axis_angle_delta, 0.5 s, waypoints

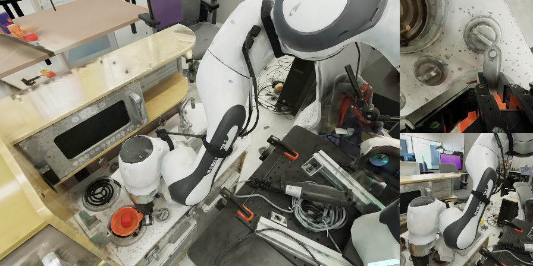R 511 316 55, 6 8 -99, -84 54 0, 19. Camera 204 388 755, 46 -47 -75, -71 -70 0

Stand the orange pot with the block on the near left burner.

position: 0.1 0.2 -0.4; rotation: 0.63 0.71 0.32 0.4; gripper: 0.0
